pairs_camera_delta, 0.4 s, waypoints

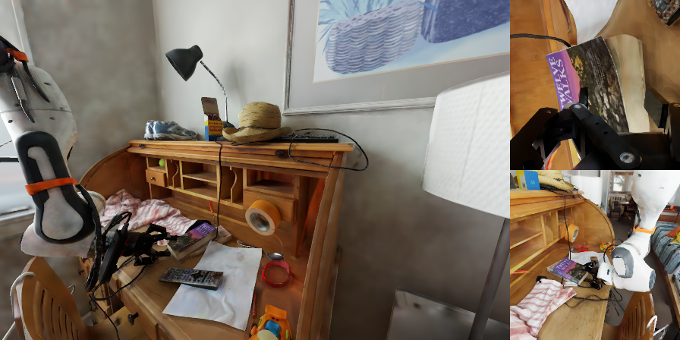R -309 280 600, 77 32 54, -37 93 -3, 58. Camera 435, 1 -98 -19

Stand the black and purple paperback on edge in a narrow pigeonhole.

position x=-2 y=-1 z=-5 rotation rx=-0.3 ry=-0.3 rz=-0.4 grip=-1
